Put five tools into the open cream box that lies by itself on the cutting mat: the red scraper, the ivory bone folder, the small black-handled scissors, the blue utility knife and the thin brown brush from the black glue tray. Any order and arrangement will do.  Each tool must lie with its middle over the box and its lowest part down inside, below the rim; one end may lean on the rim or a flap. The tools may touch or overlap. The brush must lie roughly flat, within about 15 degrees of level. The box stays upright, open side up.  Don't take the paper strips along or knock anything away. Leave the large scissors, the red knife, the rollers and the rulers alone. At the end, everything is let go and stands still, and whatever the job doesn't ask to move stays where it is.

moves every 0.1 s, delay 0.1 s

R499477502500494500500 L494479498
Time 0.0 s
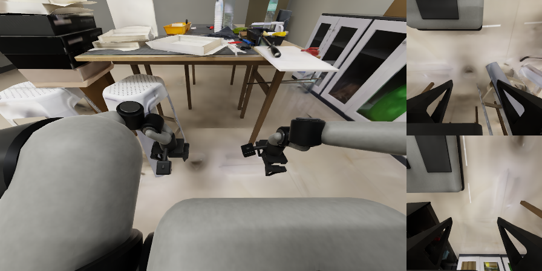C546 R560615319501600498500502600089e614525266 L468612324499600504400499500089e408538264

R496454504500488501500 L487457497
R497440508502485500500 L481443498
R499440509503486500500e494461476 L480444498
R498442506502486500500e492464476 L482446496500501501500
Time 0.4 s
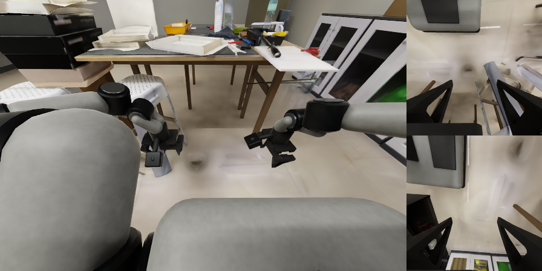C546 R559596320500600498482502598089e613515259 L462594321500600503400500499089e408523259

R499440508502486500500 L483445496
R500441509502486500500 L479446498
R500443506501486499500 L478446497
R500444506501486499500 L476447495
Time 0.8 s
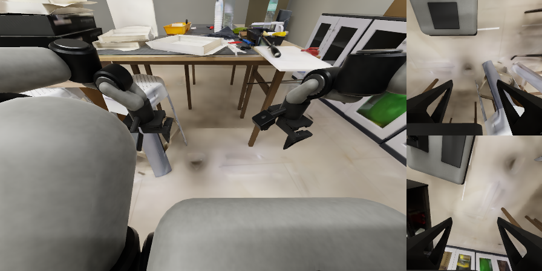C546 R558573323500600499463501593089e611504251 L457573318501600501400501500089e411509252

R498444507501486500500e491483490 L475448492501499501500
R499445508500486500500e491485495 L473450489
R497442511502485500500 L472451488
R494448512498484502500 L471454486500500501500
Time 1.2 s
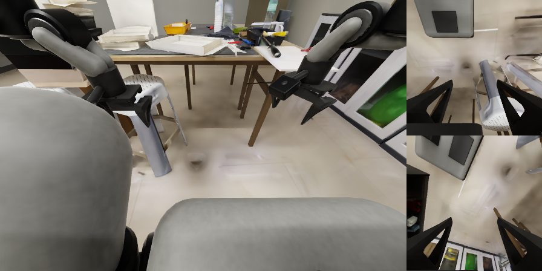C546 R559553326499600499448500586089e608499248 L448555314501600501400501500089e414501244

R496456510493484504500 L469456484
R495460511492483506500 L468462483
R495456512493482505500 L469470481501495503500
R493460510500487501500e452445505 L478484488499498502500
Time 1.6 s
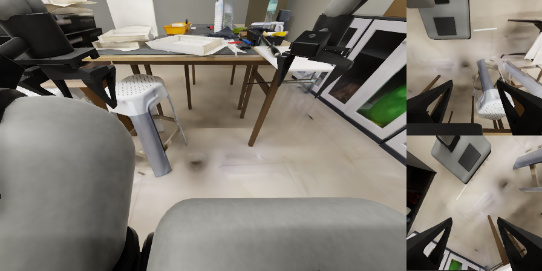C546 R559539329491599486432504574089e601492253 L437538308500600502400500500089e420491237

R492450514501486500500e451444514 L485477489502497502500
R490464508500489502500 L491476495502500501500
R494481505501496498500 L494481499501501500500
R494494499 L498489501499505497500
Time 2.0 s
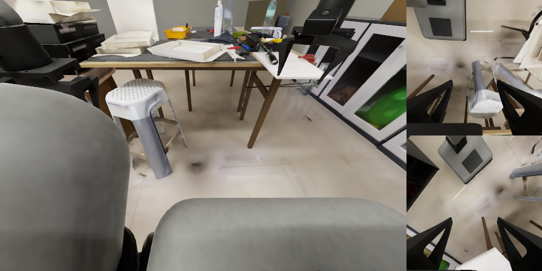C545 R560533335490598485423502564089e588482259 L433540305498600501400498495089e423491232

R498479505496492501500 L490480494501499501500
R497478505496492502500 L490476496502500502500
R497488504498496501500 L494480500503501501500
R498497498e495468506 L498490500500505497500
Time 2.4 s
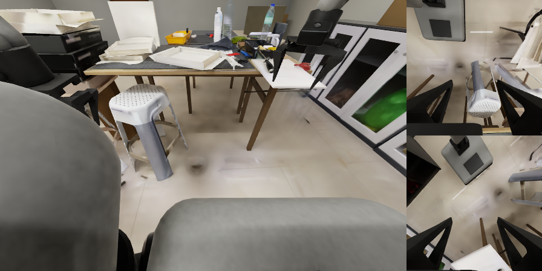C546 R559537335489598482420502560089e586483262 L429546302497600501400497495089e420493230

R496481505495491502500e493480519 L489477494500505497500e521445495
R493469506493488505500 L477462485500504498500e528438486
R494469512498489503500e464469524 L475473480496502500500e524442488
R493470511503488499500e468466520 L468468475495502501500e516451486
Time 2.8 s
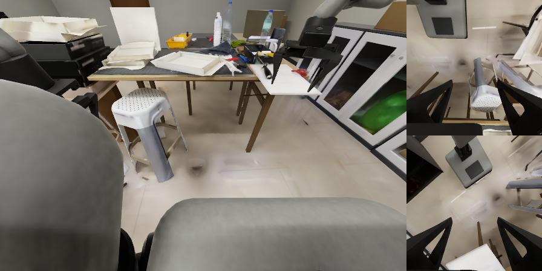C545 R562545338486596475415502553089e581488269 L429554302501600505400501498089e424496228

R489473510501490501500e483469518 L477473482497501501500e509458489
R495483504497494500500 L488483490e504463493
R499491501492496500500 L500492497
R499482504498493501500 L489479492
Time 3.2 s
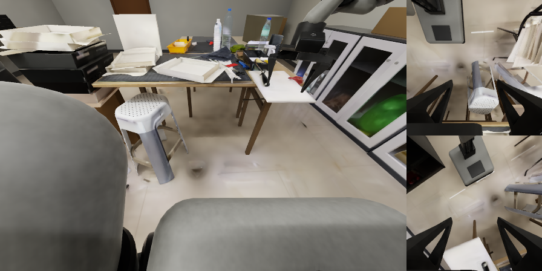C545 R558543340488596474410501544089e572483274 L420552296500600501400500499089e426487225

R496480505499493502500 L488480491
R498485504496495501500 L496482499
R498491502492495500500 L501490503
R497483504498492501500 L489481492e499468496
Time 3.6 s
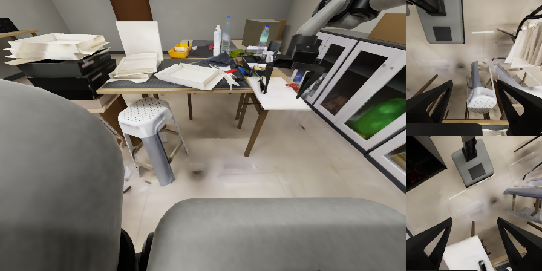C546 R561548343487595470409501540089e574485281 L420558297501600501400501499089e427487226

R497480505499493502500 L488480493e500468496
R498485503497496501500 L495486497
R498493501494496500500 L500492500
R498495501492495500500 L500494499
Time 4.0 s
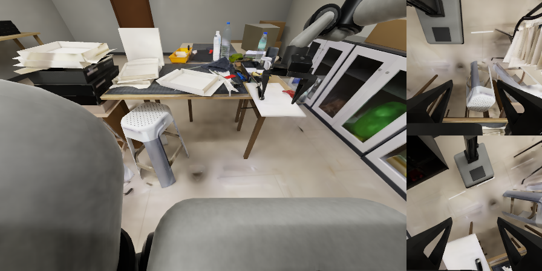C546 R559555342488594469407500536089e572491283 L415566292500600502400500499089e426490222

R496480505500492502500 L489481491
R496479505500493502500 L489481491
R498486503497496500500 L495489497
R498494500495496500500 L498496500
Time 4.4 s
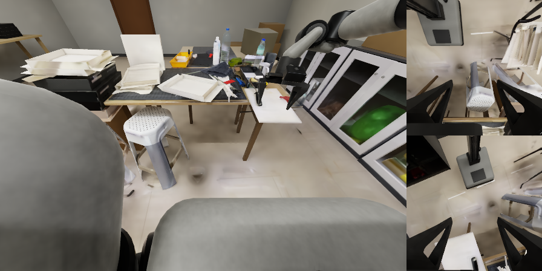C545 R560558345488594467405499531089e574493288 L414569291500600501400500500089e427488223

R497497499494496501500 L499498499
R497494502494496501500
R498494501496497500500 L499498500
R497494500497497500500e503491505
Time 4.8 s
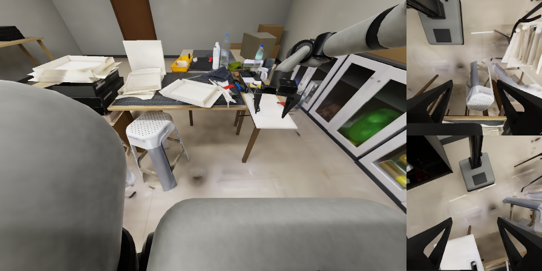C545 R561570345489591461404500529089e574502293 L414580291501600501400501500089e426493225

R497495500e503495500 L500502499e495501501
R499497499 L500505500e496508500
R502499498 L501504503
L500502503
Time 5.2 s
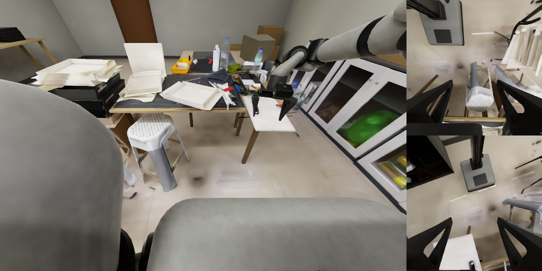C546 R559573345490591460404501527089e573504294 L413584290501600501400501499089e424494225

R498499500 L501504499
L501503499
R499498500
R499498500
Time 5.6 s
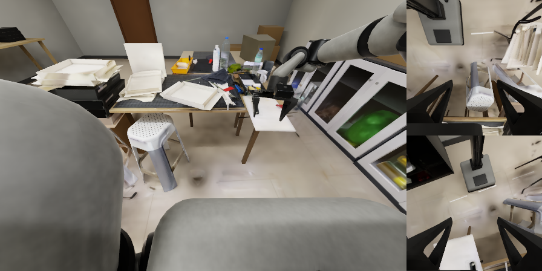C546 R559573345489591460404501527089e573504294 L413585290501600501400501499089e423495225

L498498500
hold
hold
hold
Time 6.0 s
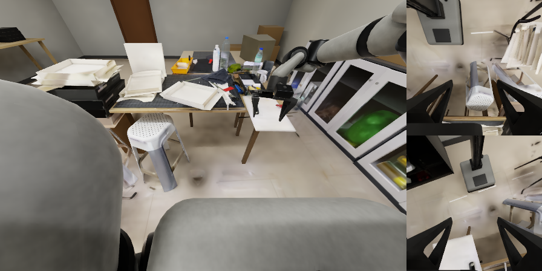C546 R559573345489591460404500527089e573504294 L413585290500600501400500499089e423495225

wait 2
B505500499
B510500499
B515500500
B518500500
B519500500
B519500500
